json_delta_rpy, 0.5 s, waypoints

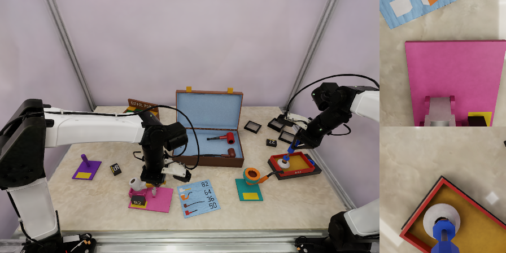R 293 -362 158, 23 21 -95, 76 -65 4, 21. L 184 128 90, 0 3 -100, -99 13 0, 13. Camera -172 28 638, 76 -1 -65, -1 -100 1

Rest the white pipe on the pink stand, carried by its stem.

{"right": {"grip": 0.00}, "left": {"position": {"x": 1.3, "y": -1.8, "z": -21.1}, "rotation": {"roll": 0.0, "pitch": 0.1, "yaw": 0.0}, "grip": 0.00}}
